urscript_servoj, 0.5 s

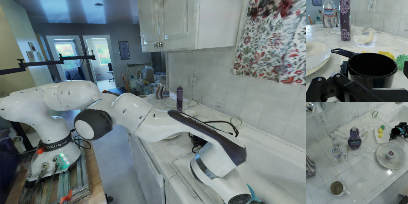R joints -49 82 1 -44 79 81 53, 660 -339 58, 58 81 -4, 82 -58 1, 88. Camera 158 -687 486, 47 80 -38, 85 -53 -7
servoj([-0.8632, 1.4362, 0.0230, -0.7652, 1.3787, 1.4136, 0.9166])
rq_move(1)

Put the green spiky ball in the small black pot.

servoj([-0.9226, 1.3380, -0.0565, -0.7842, 1.2938, 1.3818, 0.8549])
rq_move(17)
